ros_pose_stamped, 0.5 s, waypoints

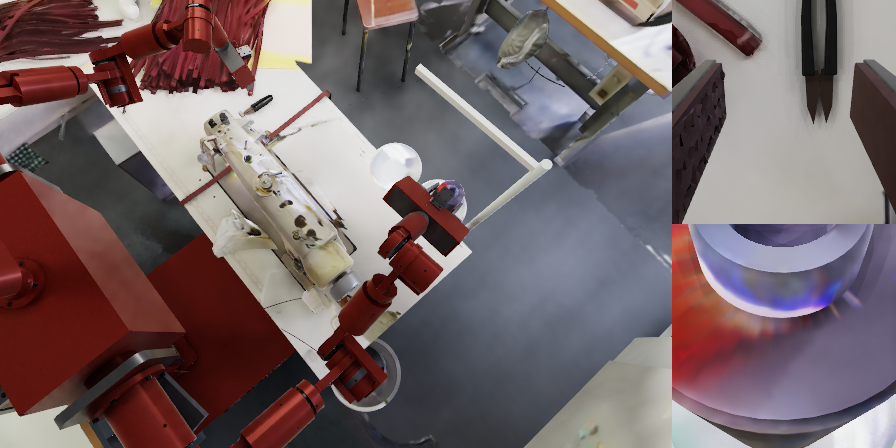R 666 -262 267, 71 6 -70, 9 -100 0, 59. L 533 351 126, 14 2 -99, -9 -100 -3, 41. Camera 293 -331 1153, 16 19 -97, 77 -64 0
right_pose: {position: {x: 0.6660, y: -0.2615, z: 0.2671}, orientation: {x: -0.922, y: -0.043, z: -0.384, w: 0.016}}
right_gripper: {position: 0.0589}
left_pose: {position: {x: 0.5331, y: 0.3506, z: 0.1261}, orientation: {x: -0.996, y: 0.048, z: -0.070, w: 0.012}}
left_gripper: {position: 0.0411}

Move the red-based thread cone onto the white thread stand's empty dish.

right_pose: {position: {x: 0.6653, y: -0.2600, z: 0.2555}, orientation: {x: -0.923, y: -0.044, z: -0.383, w: 0.017}}
right_gripper: {position: 0.0847}
left_pose: {position: {x: 0.5356, y: 0.3501, z: 0.1285}, orientation: {x: -0.997, y: 0.042, z: -0.071, w: 0.010}}
left_gripper: {position: 0.0418}
